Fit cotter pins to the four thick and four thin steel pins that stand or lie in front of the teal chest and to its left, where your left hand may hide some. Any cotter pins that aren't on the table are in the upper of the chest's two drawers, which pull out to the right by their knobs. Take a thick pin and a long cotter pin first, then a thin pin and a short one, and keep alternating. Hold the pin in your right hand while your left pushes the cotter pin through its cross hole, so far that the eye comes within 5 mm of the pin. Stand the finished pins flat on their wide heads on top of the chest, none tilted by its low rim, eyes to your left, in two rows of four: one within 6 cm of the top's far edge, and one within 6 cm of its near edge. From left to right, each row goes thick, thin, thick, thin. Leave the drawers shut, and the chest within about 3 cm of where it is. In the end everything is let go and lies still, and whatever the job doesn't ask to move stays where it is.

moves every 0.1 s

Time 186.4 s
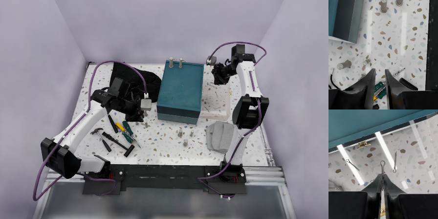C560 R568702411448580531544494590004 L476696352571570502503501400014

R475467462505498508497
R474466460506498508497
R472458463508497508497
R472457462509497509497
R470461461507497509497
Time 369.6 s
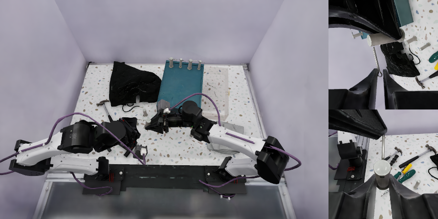C560 R480677336400505501501503600020 L472666334560558555461581457007

L499498500
hold
hold
hold
hold
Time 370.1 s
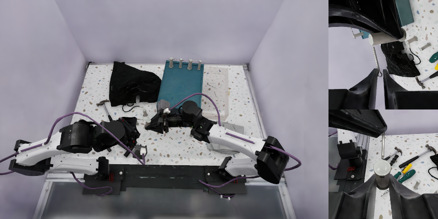C560 R480677336400505501501503600020 L472666334560558555461581457007

hold
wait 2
L503501500
L506502499
L505501499
L504501499
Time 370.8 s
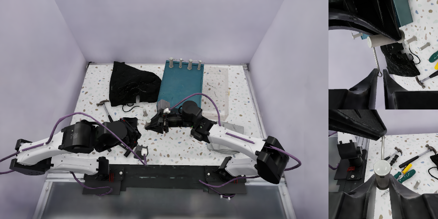C560 R480677336400506501501503600020 L473666334559559555459581457007

L502499500
hold
hold
hold
hold
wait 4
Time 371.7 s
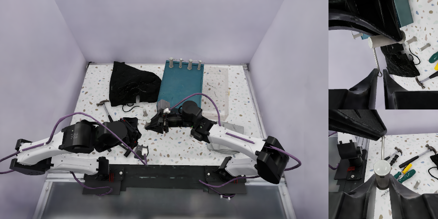C560 R480677336400505501501503600020 L473666334560559555460581457007

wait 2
L502500500
L503500500
L503500500
L503501500
L502501500
L502501500
L502501500
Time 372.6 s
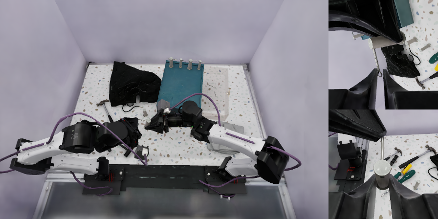C560 R480677336400505501501503600020 L474666334560558555461581457007

L502501500
L502501500
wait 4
L504502500
L507502500
L511503500
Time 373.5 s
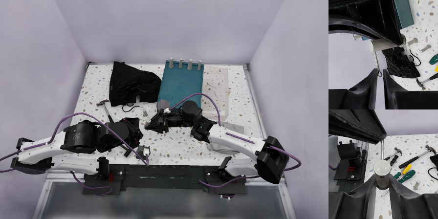C560 R480677336400505501501503600020 L475666334560558555460581457007

L513504500
L512504500
L510503500
L507503500
L506503500
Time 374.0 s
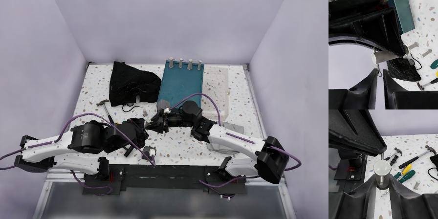C560 R480677336400505501501503600020 L480667334560558555460581457007

L506503500
L506503500
L504503500
L501502500
L500502500
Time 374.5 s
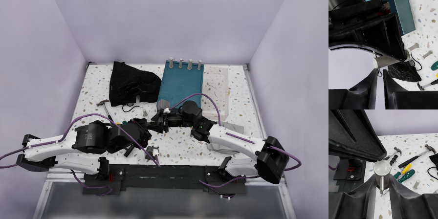C560 R480677336400505502502503600020 L482668334559558555461581457007

L500502499
L500502499
L501503499
L501503499
L500502499
L500502499
L500502499
L500502499
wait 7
L500501500500500500514
L500501500500500500513
L500501500500500500511
hold
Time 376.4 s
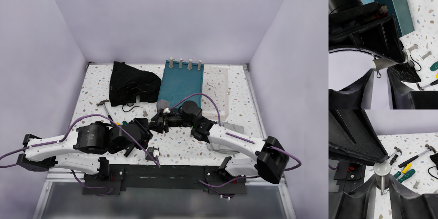C560 R480677336400506502502504600020 L483669333560559555460581457019

hold
L498499501
L494499503
L491498505
L488498506
L487498506
L487499507
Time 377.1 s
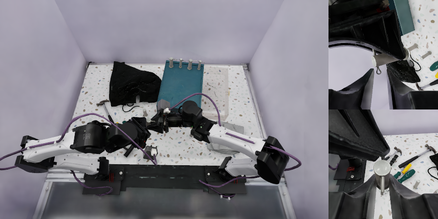C560 R480677336400505502502503600020 L480668334560558555462581456019

L488501506
L489501506501500503500
L491502504501501503500
L493501503501501503500
L494502502501501503500
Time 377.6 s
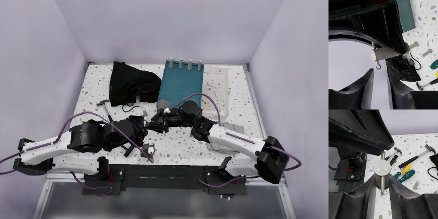C560 R480677336400505502502503600020 L478668335561558555462582456019

L495502502501500503500
L495502502500500503500
L495502502500500503500
L495502502
L496501501
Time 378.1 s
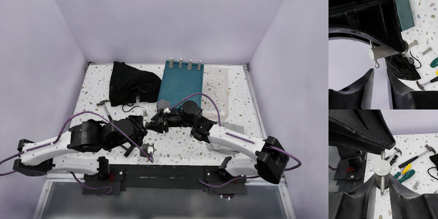C560 R480677336400505502502503600020 L477668336559559555460581456019

L498500500
hold
hold
hold
L500498500
L500498500
L500498500
L500498500
L500498500
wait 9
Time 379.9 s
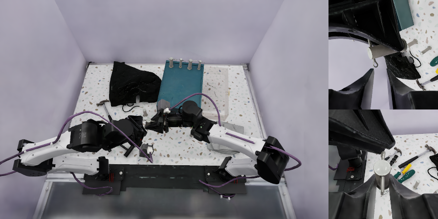C560 R480677336400505502502503600020 L477669336559559555459580456019

L501496501501500500481
L502494502501500500481
L502496502500500500490
L501498501
L504502500
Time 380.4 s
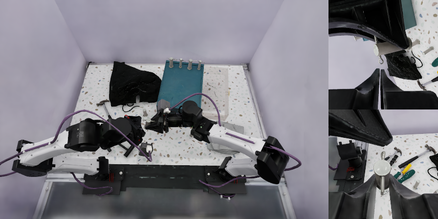C560 R480677336400505502502503600020 L477666336560558555462581457000

L509503498
L513503498
L515504499
L516503500
L516501500
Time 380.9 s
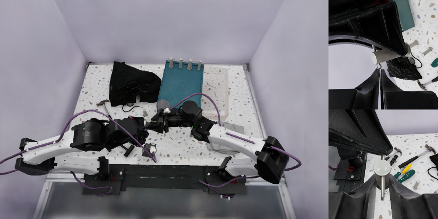C560 R480677336400505502502503600020 L480668336558560554458580456000

L513498500501499497500
L510497499501500497500
L510497499500500496500
L510497499500500496500
L505496499500500496500
L502496499500500496500
L499496499500500496500
L497497500
L495497500
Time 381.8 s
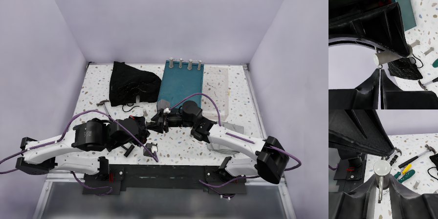C560 R480677336400505502502503600020 L480667337558559556459581457000

L493498500
L493500500
L495502500
L497504501
L498505501
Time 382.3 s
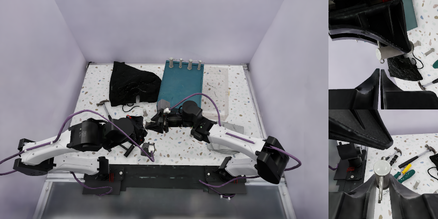C560 R480677336400505502502503600020 L479666336560558555462582457000

L498505501
L498505501
L498505500
L499505500
L499505500
